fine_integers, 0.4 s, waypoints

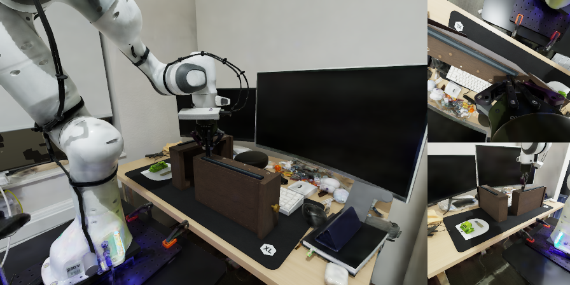R 378 -64 217, 1 -2 -100, -41 91 -2, 6. Camera -164 -589 488, 70 65 -29, 67 -74 -3
37841,-6352,21664,-6656,30648,-356,616

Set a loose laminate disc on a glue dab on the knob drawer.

37379,-2308,22923,-7969,30351,-56,17
